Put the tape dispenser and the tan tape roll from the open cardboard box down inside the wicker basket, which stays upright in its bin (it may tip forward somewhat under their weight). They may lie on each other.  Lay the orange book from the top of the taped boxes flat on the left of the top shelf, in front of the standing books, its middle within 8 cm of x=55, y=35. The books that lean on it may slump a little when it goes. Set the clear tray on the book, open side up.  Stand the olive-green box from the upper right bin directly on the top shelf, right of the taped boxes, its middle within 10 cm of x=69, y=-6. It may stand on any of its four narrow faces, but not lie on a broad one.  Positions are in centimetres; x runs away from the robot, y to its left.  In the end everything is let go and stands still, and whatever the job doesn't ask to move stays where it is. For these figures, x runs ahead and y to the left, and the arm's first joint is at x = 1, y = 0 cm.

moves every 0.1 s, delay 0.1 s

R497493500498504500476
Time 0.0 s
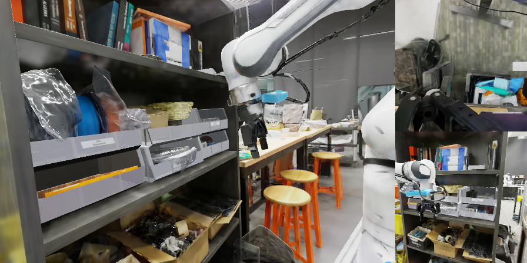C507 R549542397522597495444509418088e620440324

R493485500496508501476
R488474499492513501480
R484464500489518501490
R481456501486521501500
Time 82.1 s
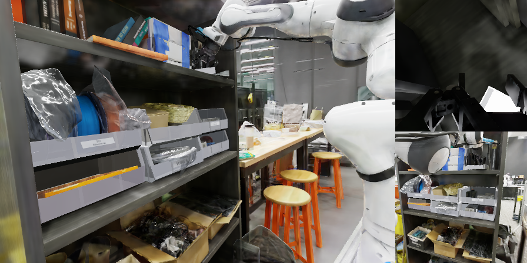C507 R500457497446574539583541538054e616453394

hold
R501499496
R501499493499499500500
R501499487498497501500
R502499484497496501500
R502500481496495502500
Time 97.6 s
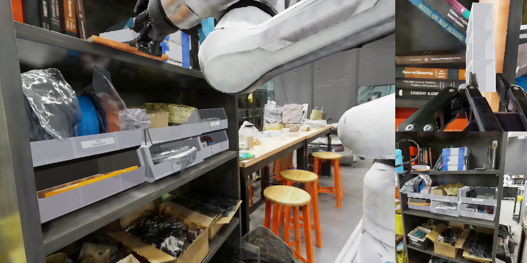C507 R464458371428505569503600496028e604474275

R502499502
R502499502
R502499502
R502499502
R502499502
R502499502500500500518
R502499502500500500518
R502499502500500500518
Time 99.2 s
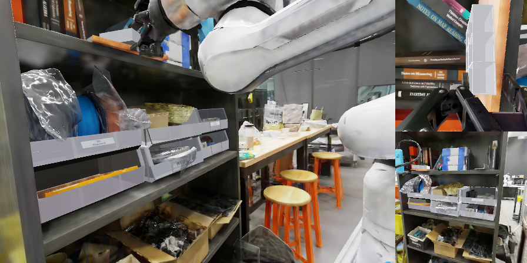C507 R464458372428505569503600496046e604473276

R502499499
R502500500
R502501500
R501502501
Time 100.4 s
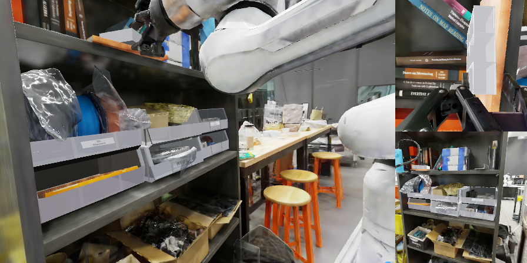C507 R465457372428504569503600497046e604474275

R516501487
R517505492499499500480
R516509498499498500480
R513512506499496499462
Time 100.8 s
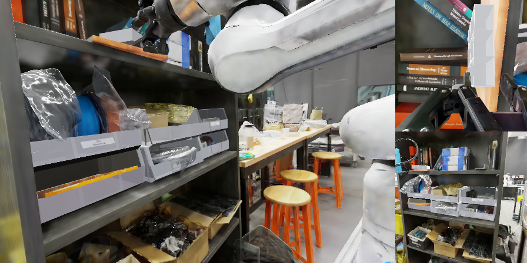C507 R468457369427503568502600498037e608475275

R509513510499494499473
R501510512499495499482
R492509512498496499492
R484506512498497498500
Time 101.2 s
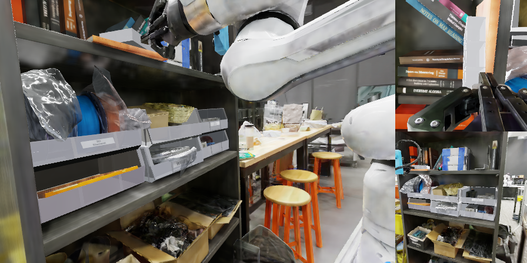C507 R471460371425503566502600498004e611474276

R479502514499497498500
R481500512
R478499511
R477499509
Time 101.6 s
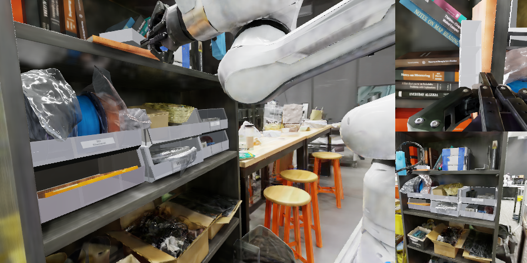C507 R469461375424504565502600496004e608471277

R477498508
R479498506
R480498506
R480498506
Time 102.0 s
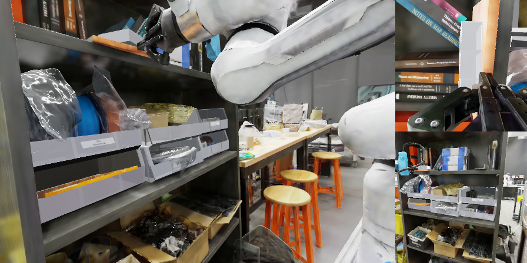C507 R467461377424504565502600496004e604469279

R480498507
R481498507
R483498506
R485498504
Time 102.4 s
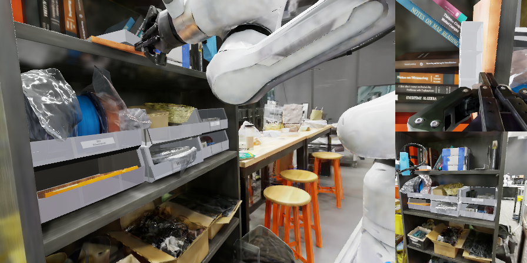C507 R465461378424504565502600497004e601468279

R486498503
R487498502
R488498502
R491498502
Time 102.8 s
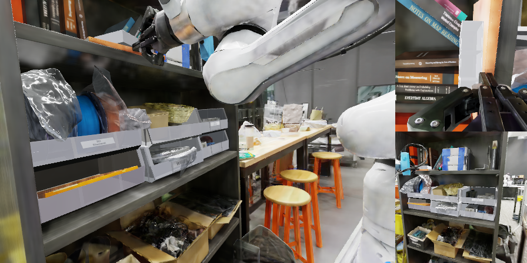C507 R463461379424505565503600497004e600467280

R495498501
R498498500
R501499498
R502499498
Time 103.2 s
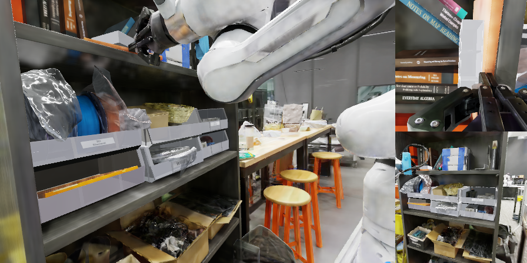C507 R460461379423505564504600496004e598465282

R503499498
R503499498
R503499498
R503499498
R503499498
R503499498
R503499498
R511500495
R520500492
R532504494497502502540
R542509499494503503540
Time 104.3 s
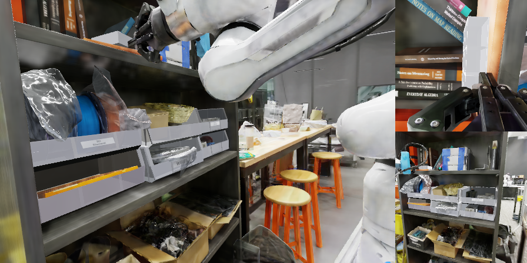C507 R462459377422503563502600497006e600466281

R548515510489504506540
R551520520485505508540
R550524529481506511540
R547525533479505512540
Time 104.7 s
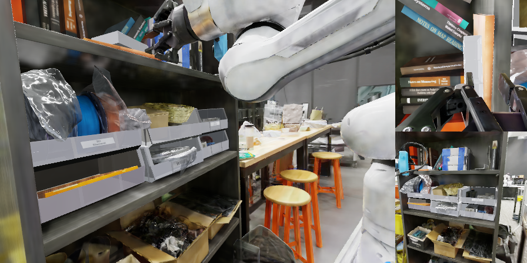C507 R473460379423503564495599489041e609467280

R535522526483504510540
R533521525483503510532
R533522526481503512523
R527520522484502510514
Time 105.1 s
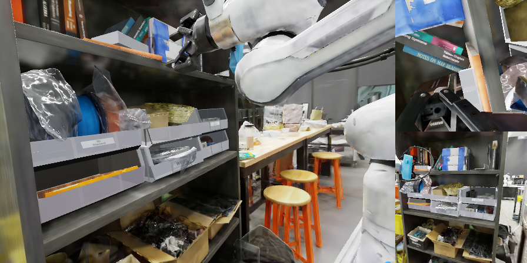C507 R484463387426505567483595475079e615467282

R527523524483501510500
R527525527482501510500
R523525525483501509500
R522527529482500509500
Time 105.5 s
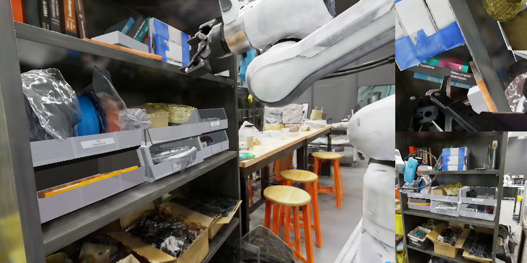C507 R493465395428506569472589463088e619464285

R521528532482500510500
R519527532482499509500
R518529535482499509500
R517530536482498509500
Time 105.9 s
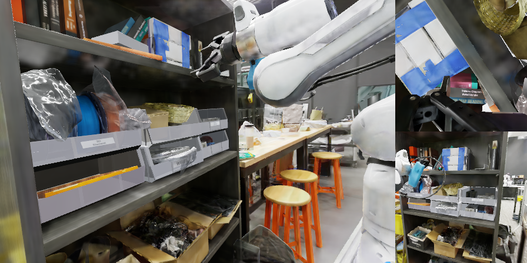C507 R501468404429507570462579452088e623459292

R515531535482498509500
R515532536482498508500
R514532536483498508500
R513531534484497508500
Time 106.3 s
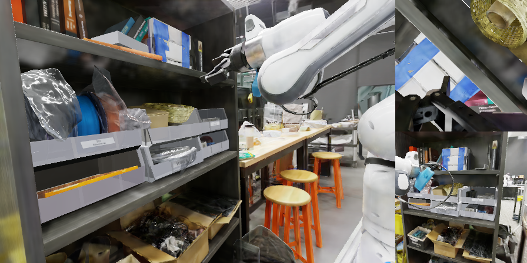C507 R509472416429510569452566442088e627451305

R513531533484497508500
R513531533484497508500
R512529531484497508500
R512528532484498509500
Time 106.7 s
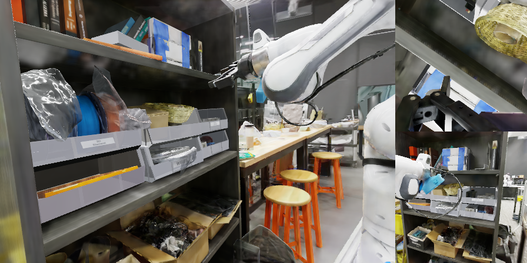C507 R517477429428513568446552434088e633446319

R511526532484498510500
R509523532484498510500
R505523535484497509500
R501523538485496509500
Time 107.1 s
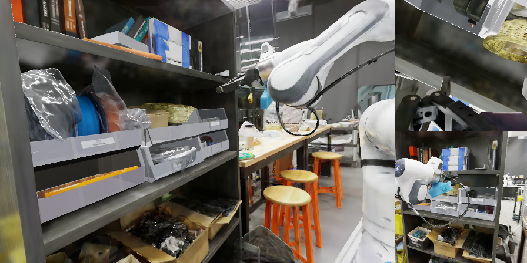C507 R524483439427515567440535428088e640446333

R497522536486496508500
R490524538486496506500
R484525538487495505500
R480525539487494504500
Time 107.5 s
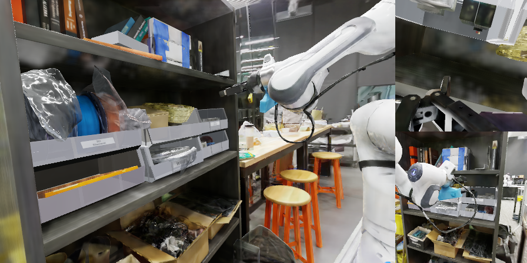C507 R528487451426516565438520424088e646448348

R477526539488494503500
R476524536489494502500
R476521531490494501500
R477518525492494501500
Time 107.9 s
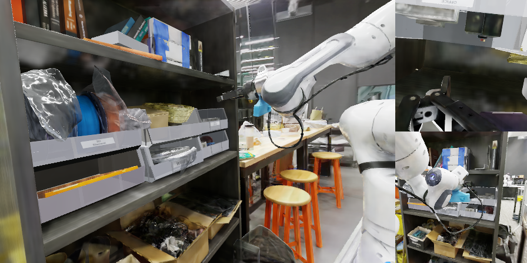C507 R526493463423518562439508421088e647451364

R480513516494495500500
R482511511495495500500
R484511507495494500500
R485511506495494500500e505514521
